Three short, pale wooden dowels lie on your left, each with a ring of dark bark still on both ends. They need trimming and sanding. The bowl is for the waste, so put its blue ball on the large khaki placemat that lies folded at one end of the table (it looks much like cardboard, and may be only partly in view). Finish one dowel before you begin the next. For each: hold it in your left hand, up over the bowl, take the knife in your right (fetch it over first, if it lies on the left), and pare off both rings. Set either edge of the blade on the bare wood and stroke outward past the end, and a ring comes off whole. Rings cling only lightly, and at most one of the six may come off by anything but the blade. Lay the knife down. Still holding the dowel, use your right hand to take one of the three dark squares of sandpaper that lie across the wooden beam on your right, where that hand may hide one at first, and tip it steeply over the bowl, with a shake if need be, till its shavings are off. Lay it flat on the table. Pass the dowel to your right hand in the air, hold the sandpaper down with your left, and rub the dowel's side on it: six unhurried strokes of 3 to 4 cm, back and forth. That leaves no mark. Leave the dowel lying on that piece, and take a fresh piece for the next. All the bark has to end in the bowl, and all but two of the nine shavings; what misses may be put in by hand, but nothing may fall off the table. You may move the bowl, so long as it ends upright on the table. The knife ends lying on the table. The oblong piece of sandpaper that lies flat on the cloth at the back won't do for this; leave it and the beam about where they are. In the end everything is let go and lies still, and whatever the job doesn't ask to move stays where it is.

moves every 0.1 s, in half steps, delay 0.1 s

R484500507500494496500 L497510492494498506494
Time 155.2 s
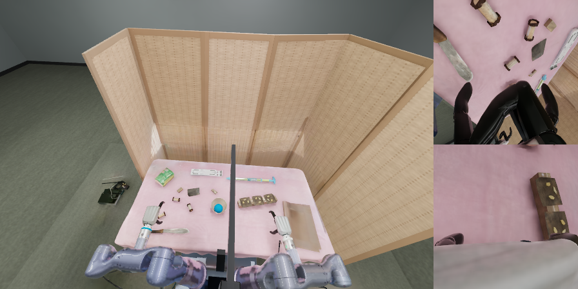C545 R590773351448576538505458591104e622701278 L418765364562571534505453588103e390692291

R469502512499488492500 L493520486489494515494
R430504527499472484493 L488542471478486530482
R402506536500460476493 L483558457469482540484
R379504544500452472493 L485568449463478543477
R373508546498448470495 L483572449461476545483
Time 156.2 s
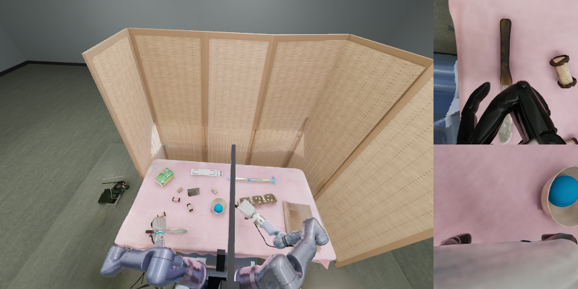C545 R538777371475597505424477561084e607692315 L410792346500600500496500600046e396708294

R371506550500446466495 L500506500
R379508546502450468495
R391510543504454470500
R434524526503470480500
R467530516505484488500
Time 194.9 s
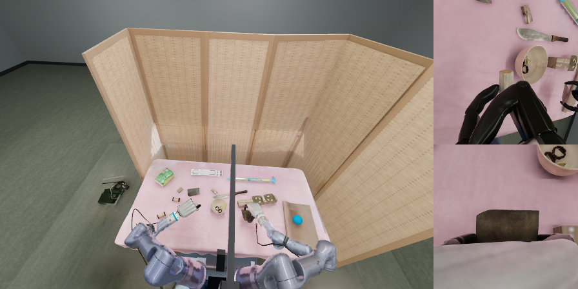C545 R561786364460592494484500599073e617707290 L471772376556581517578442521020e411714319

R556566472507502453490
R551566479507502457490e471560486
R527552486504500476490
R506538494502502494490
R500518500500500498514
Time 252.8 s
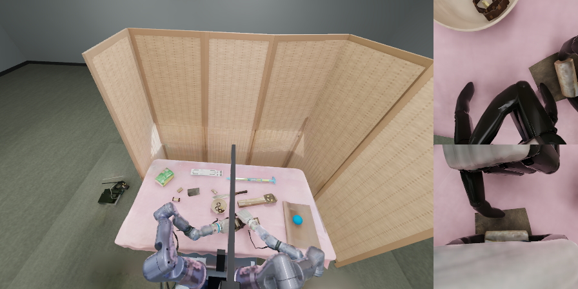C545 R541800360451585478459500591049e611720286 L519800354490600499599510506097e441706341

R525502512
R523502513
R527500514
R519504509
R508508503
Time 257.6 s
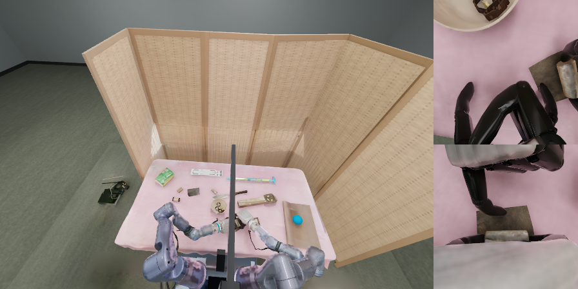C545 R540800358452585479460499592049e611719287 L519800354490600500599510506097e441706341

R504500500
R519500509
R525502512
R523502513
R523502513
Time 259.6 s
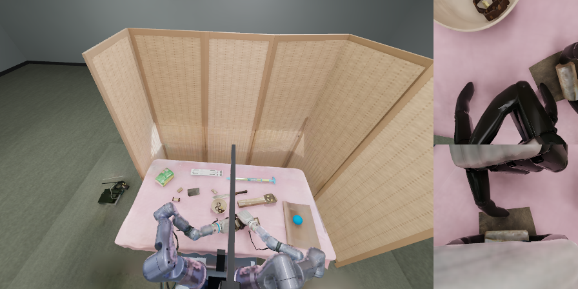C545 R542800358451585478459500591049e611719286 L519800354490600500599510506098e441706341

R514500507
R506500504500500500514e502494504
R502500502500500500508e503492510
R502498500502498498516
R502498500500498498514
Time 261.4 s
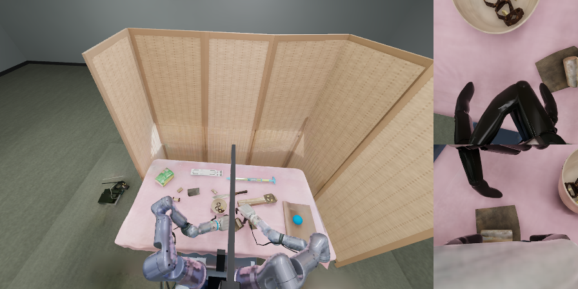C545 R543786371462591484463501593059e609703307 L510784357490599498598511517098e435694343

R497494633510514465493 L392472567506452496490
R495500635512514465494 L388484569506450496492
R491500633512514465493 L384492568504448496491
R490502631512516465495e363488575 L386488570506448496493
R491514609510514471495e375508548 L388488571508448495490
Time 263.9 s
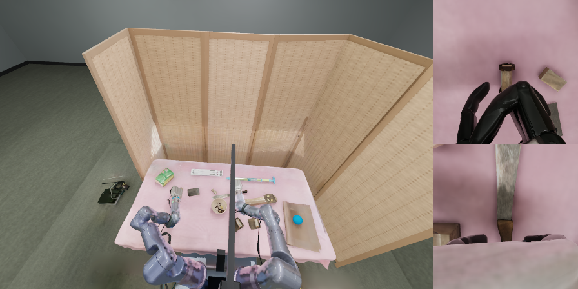C545 R542792415500600500478500598046e569705333 L428791402500600500515500599049e417700333

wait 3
R502512500 L500512500
R506524500 L500524498
R504534498500500500494 L500534496
R502538500500500500494 L498538496
R500534498 L498534498498502500494
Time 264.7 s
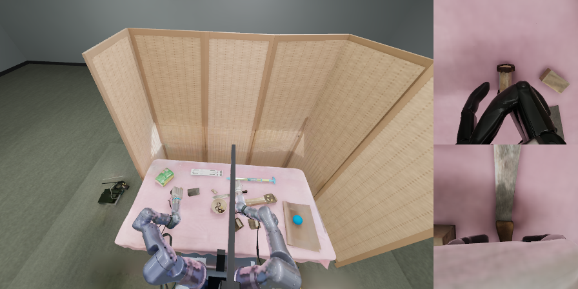C545 R543798415500600500478500598040e567708331 L429797402500600500515500599049e418703333

R500528498 L498530498498502500494
R500516498500500500489 L498516498500500502488
R498506498500500500489 L500508496500500500490
R500500500500500500488 L498502500500500500487
R500500502500500500492 L496502500500500502491
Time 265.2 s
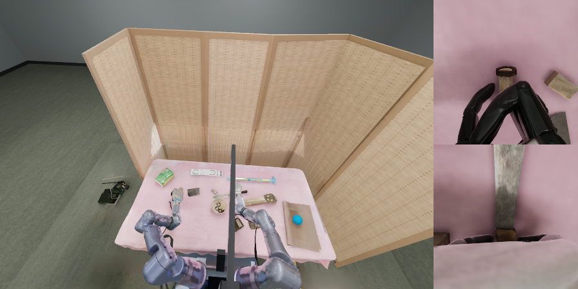C545 R543802415500600500478500598024e565712330 L429800402500600500516500599023e419707332

R500500500500500500481 L496502500500500502478
R500500500500500500481 L498502498500500500481
R500500500500500500481 L500502498500500500485
L500502498498500500485
L500502500498500500485
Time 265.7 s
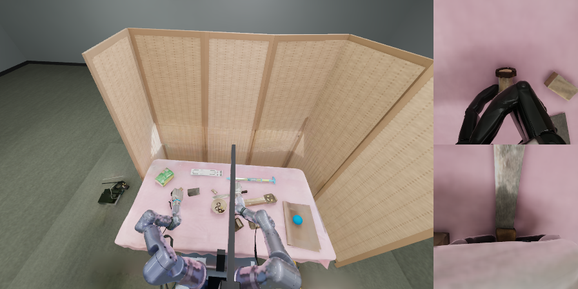C545 R543802415500600500478500598024e565712330 L429800402500600500516500599020e419707332

hold
hold
hold
R500494500 L500486498
R500488500 L500470498
R502470502504500500490 L516442501502506500490
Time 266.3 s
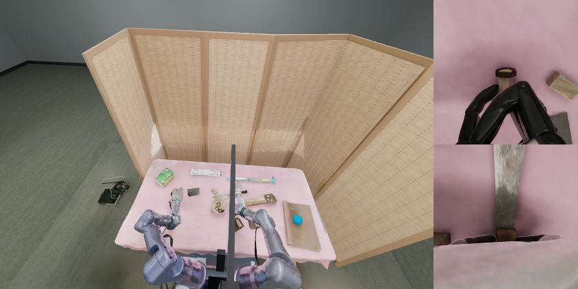C545 R542801415500600499478501597024e566710330 L429799401500600498516501599020e419704332

R502454504506500502490 L532424498502514500490
R506438502508500501490 L573438489502530500490
R508426501510502501490 L601458483502542500490
R513434489514502501490 L621472474502550500490
R521446479514500503490 L619472476502550500490
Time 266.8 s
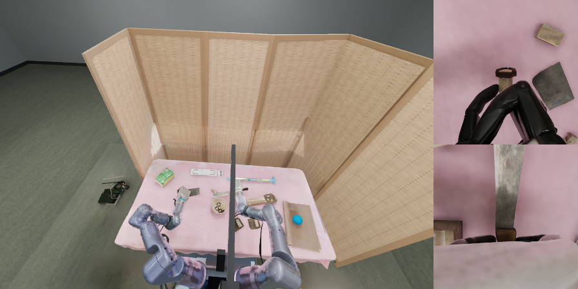C545 R543786412498600508477492597024e576704331 L452785397500600500548500588020e417693335

R531470458516498503490 L621472476500550500490
R541482449520500503490 L623470476502552500490
R542498437520500503490 L623474476502552500490
R540502437520498505490 L623476474500550500490
R522506442516498503490 L623480474500550500490
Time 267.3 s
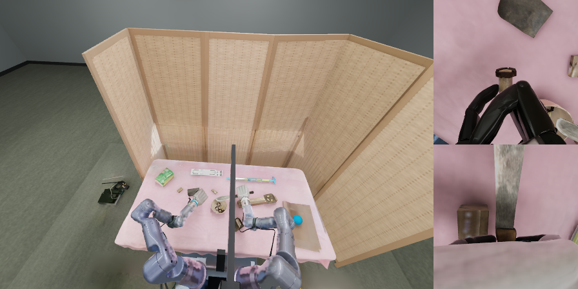C545 R553784398494597524477476594024e587707326 L483780390500600499581500558020e422689339

R505506448514498501490 L627486474502552500490
R475500460510500503490 L615494478502548500490
R462500468506500502490 L607498477502544500490
R453496479 L573500485502530502490
R453496487 L550498491502518500490
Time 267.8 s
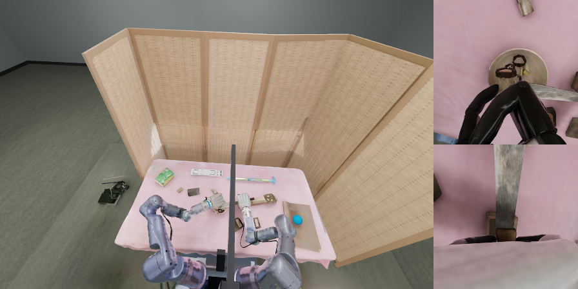C545 R546785389494595529476470592024e587714322 L508779384500600500596500527020e429688343

R465494492 L522498499500508500490
R478496495 L508498501
R490496501 L502498502
R496496500 L502496504
R500496502 L502496504
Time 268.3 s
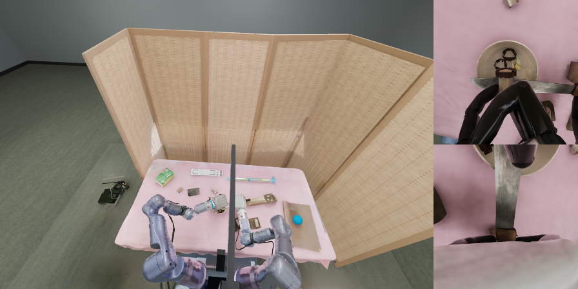C545 R542785388493595529476470592024e584716323 L509779384499600499597501524020e430689343

L502496504
L502496502
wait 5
R498492502502500502490
R496486502504500502490
R494482504504498502490
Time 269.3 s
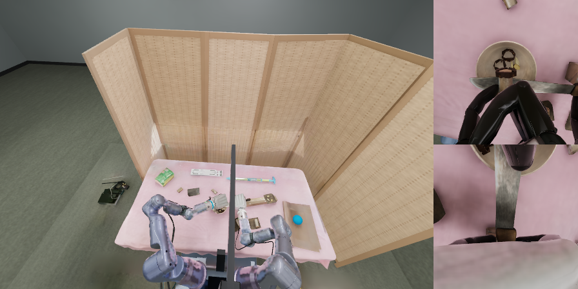C545 R542783389492595531477468592024e584715323 L510779384500600500597500524020e430688343

R494482506504498502490
R495488514
R493494520
R495496522
R495496522
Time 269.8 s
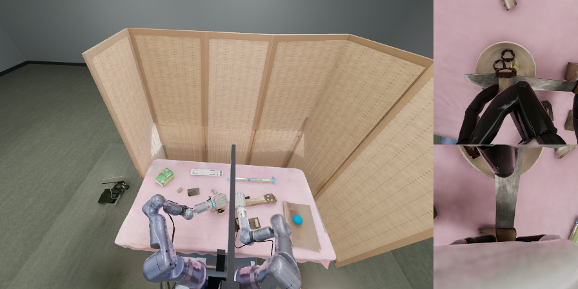C545 R540781393492594532476467591024e583714324 L510778385500600500597500524020e430688343

R495494522
R497492520
R501502510490500499490 L498502502
R502512504480500495490 L498502506
R499512508461500490490 L497500514
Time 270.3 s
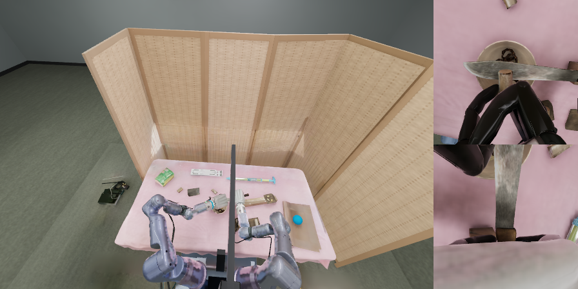C545 R540781396493596526476473593024e581708327 L510779385500600499597501524020e430688343

R495506514445500488490 L497498518
R493494516439502488490 L495498516
R493492514437502488490 L497500514
R492488507456502495490 L499500508
R490484499474504502490 L500498504
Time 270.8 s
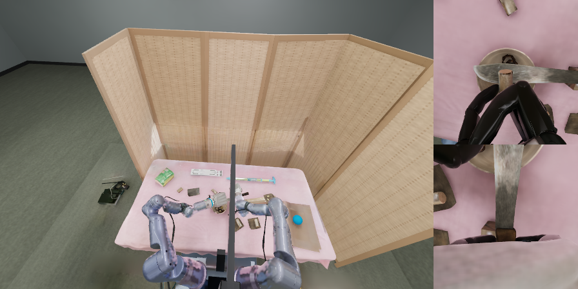C545 R539781399507597478475523594024e576689336 L509779388500600499597501524020e430689343

R499490490488504501490
R503490486
R507494482
R507498482
R507498482
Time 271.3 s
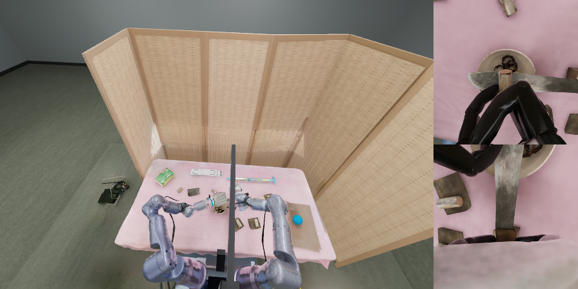C545 R540780395507596473476528593024e575683336 L509779388500600499597501524020e430689343

R507496482
R507494482
R507492484
R505494492
R504498500
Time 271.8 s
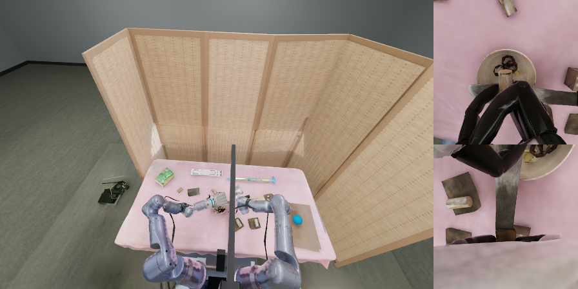C545 R541778390507596473476528593024e577682336 L509779388500600500597500524020e430689343

hold
hold
hold
R499506514506500504490 L492492499
R498514526510502505490 L484482495502500498490
R502514562523502509490 L459478483505500486490
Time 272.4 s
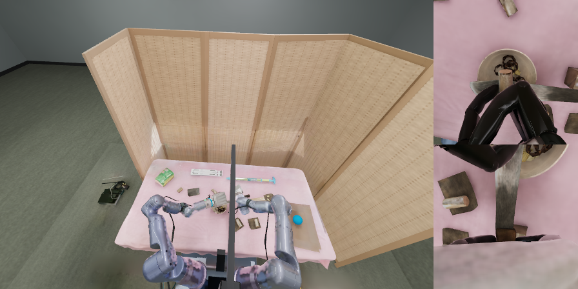C545 R541780396503598479476521595024e578687335 L507776386503600500597497524020e424690339

R506508594533504514490 L438480472506500476490
R512510597533504512490 L413488460512498467490
R509518582529502510490 L405490450515500459490
R501552544516500505490 L398498443515500457490
R499582514 L402494440515500457490
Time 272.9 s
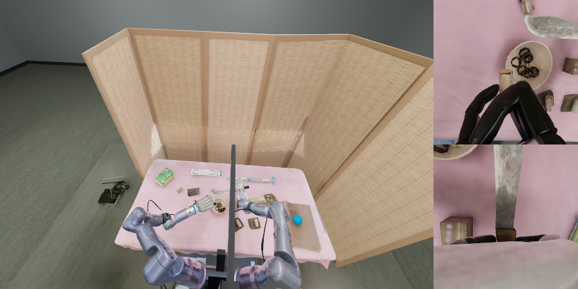C545 R543787415494600503479496598024e576702332 L484773376537592510589462524020e409700326

R494588496 L416494445513500461490
R498578496 L429496455512500467490
R498554496 L456496467509502477490
R496538494 L472498478505502486490
R498516498500498500514 L489498491502500494490
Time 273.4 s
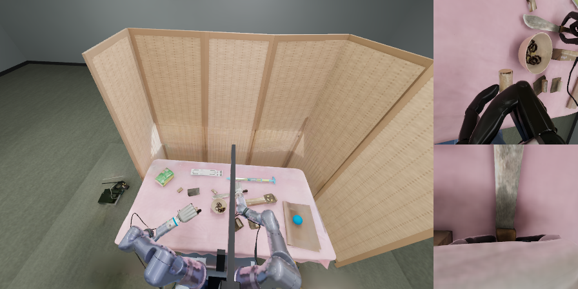C545 R542801415494600502479497598024e570713328 L471772368556581516578442521020e406712315

R498504498500498500511 L498502496
R500498498500500500519
R500498500500500500514
R500500500500500500508
hold
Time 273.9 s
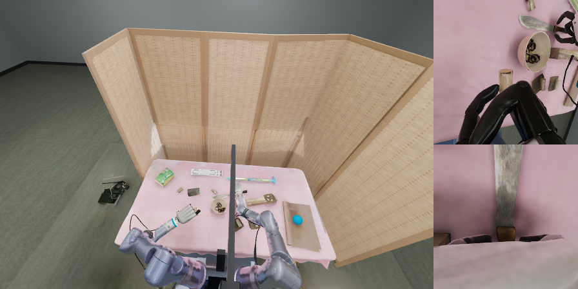C545 R542801415494600502478496598035e571713329 L470772367556581516578441521020e406713313

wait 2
R500482498
R500462498
R524430498500502500507
R544408495500502500507
R591430488500504498517
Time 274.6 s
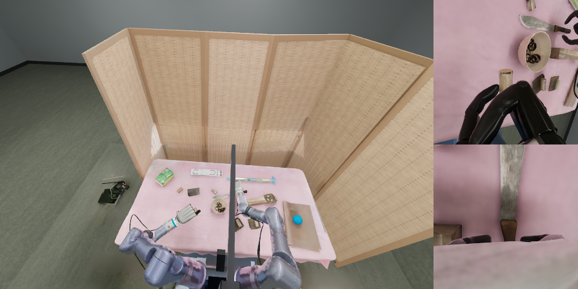C545 R545788413494600502477497597038e580706329 L470772367556581516578441521020e406713313

R625464478500502496516
R644488471500502496521
R640490471500500496516
R640492469498500494521
R638492471498500494517
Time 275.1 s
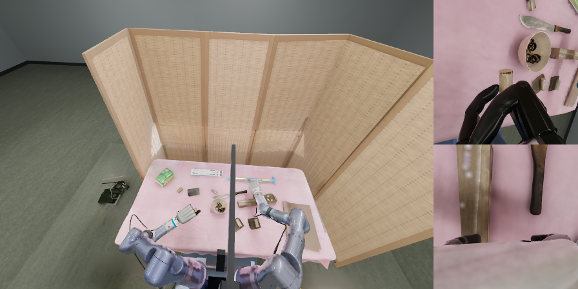C545 R582783406497600501479499598072e604697318 L470772367556581516578441521020e406713313

R632492471500500496520
R626494472500500496515
R589504480500498496511
R551512489500498496507
R516512495e502508494
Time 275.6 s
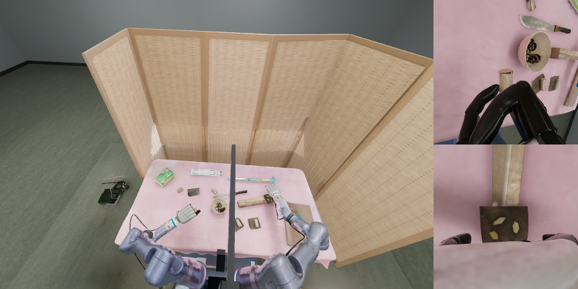C545 R605783401500600501478499598090e614697306 L470772367556581516578442521020e406713313

R504504498e498496506
hold
hold
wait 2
R500512502
R500524504500502500500
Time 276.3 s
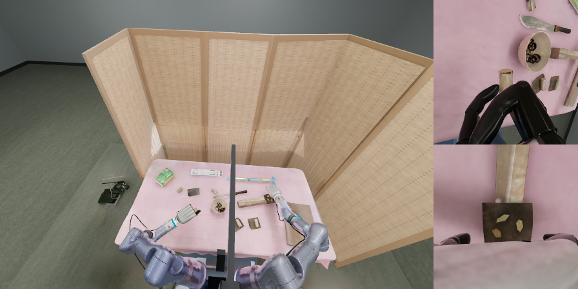C545 R606785401500600501479499598090e613700306 L470772367556581516578442521020e406713313

R500536500
R500538502
R500534500
R500528498
R500516498500502500485
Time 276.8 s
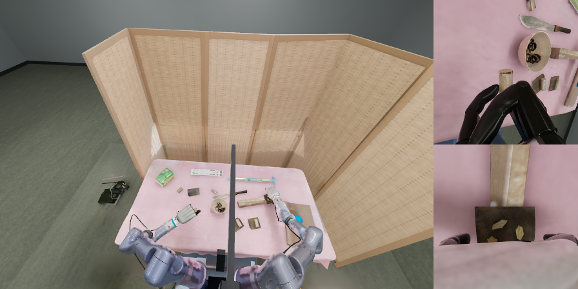C545 R605792402500600501479499598090e611706305 L470772367556581516578442521020e406713313

R502508498500502500485
R500502500500502500488
R500502500500500500495
R498502500500500502494
hold
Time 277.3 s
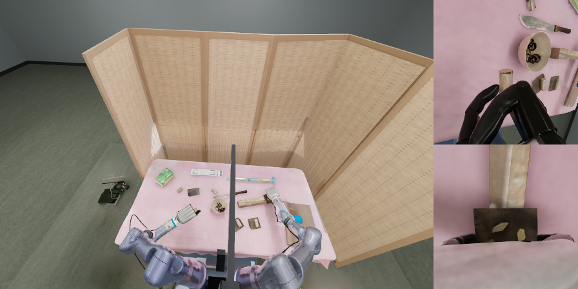C545 R606793402500600501480499598074e610708305 L470772367556581516578442521020e406713313

R500502498498500500488
R500502498500500500489
R500502498500500500489
hold
hold
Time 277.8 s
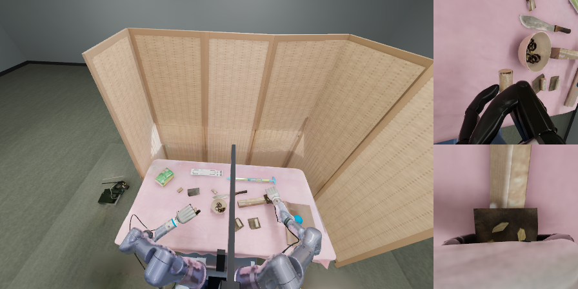C545 R606793401500600501480499598074e611707305 L470772367556581516578442521020e406713313

hold
R500486500
R500472500
R486446501500500502490
R470432498500500504490
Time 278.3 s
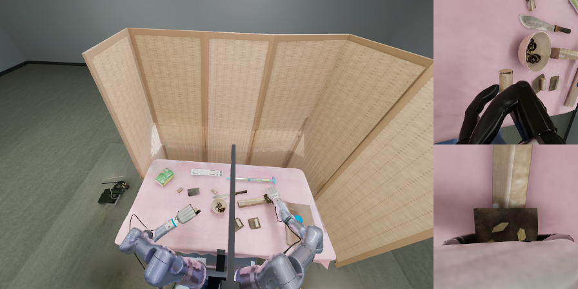C545 R604789401500600499479501598074e612702307 L470772367556581516578442521020e406713313

R433450494501502510490
R405474488499502512490
R381490482497500516490
R379490482497500516490
R377492482497500516490
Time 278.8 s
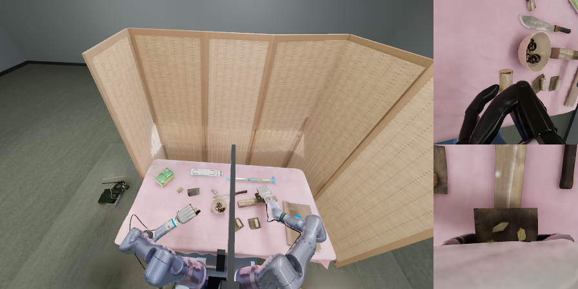C545 R580781397489599498479500598074e609692315 L470772367556581516578442521020e406713313

R372494480497500516490
R374494480497500516490e455502543
R374494480495498516490e451506543
R375494482497498514490
R372494480497500516490
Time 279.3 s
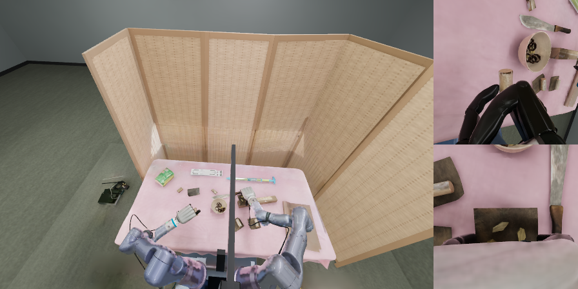C545 R547780392475597494478500598074e598693324 L470772367556581516578442521020e406713313

R370494478497498516490
R374494480497500516490
R374494480497500516490
R374494480497500516490
R385494483497500514490e427516519
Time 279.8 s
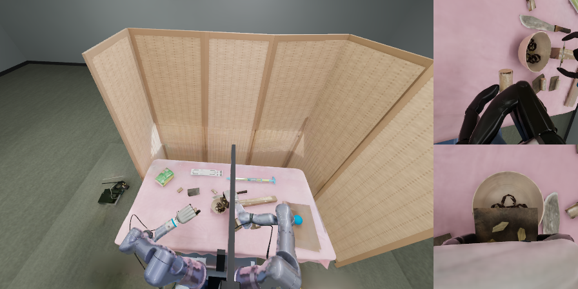C545 R515779387461592491477500597074e583700331 L470772367556581516578442521020e406713313

R399494485497500512490e433512514
R433494490495500520490
R460494495492500531490
R494494504491500541490
R506492506489500549490
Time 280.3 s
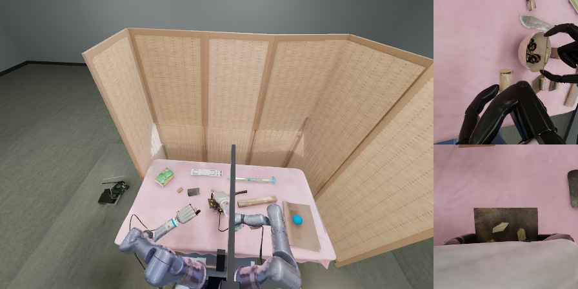C545 R498777384436575484476501597074e581707328 L470772367556581516578442521020e406713313

R523494509485502547490
R518490507483502547490
R521490509481502547490
R518492507481502547490
R518494505481502547490
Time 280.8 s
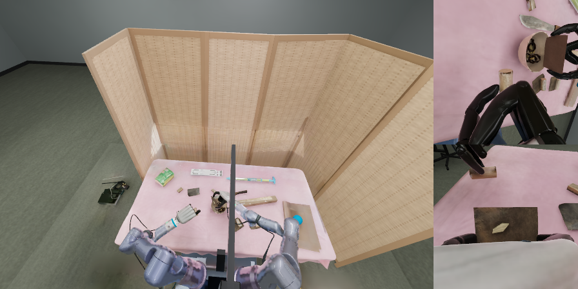C545 R503775386412541477477506597074e592718316 L470772367556581516578442521020e406713313

R518494505479504547490
R514496505482504537490
R508494503488504529490
R504496502495502516490
R502498502498502506490
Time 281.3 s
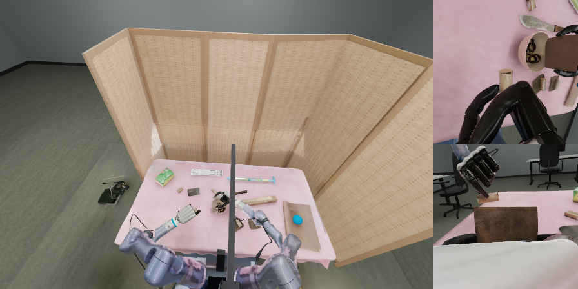C545 R506775386404511475477512596074e591729305 L470772367556581516578442521020e406713313

hold
hold
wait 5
R503502488506494494490
R506504476511488487490
R513510449522476472490
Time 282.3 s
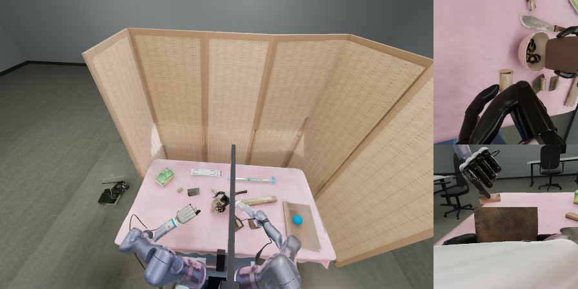C545 R506775382406519470471508596074e594728303 L470772367556581516578442521020e406713313

R519514427530466462490
R523516416535462456490
R525516416537460453490
R522516414537460453490
R524516414537460453490
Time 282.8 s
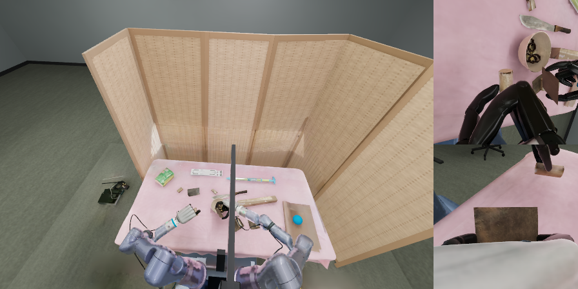C545 R511778361436563456440496580074e604717304 L470772367556581516578442521020e406713313

R525520416537460453490
R523524420539462451490
R518546441543474451490
R513566461549484451490
R507576482543494459490
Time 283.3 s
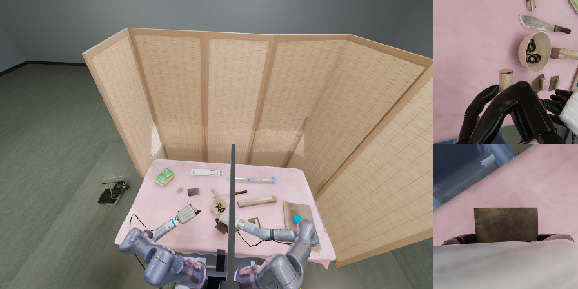C545 R515788347479594474422499562074e605706313 L470772367556581516578442521020e406713313

R497578488536498470490
R498560496521502483490
R496538496506502496490e476530496
R500516504504500500514
R500504502502498498505
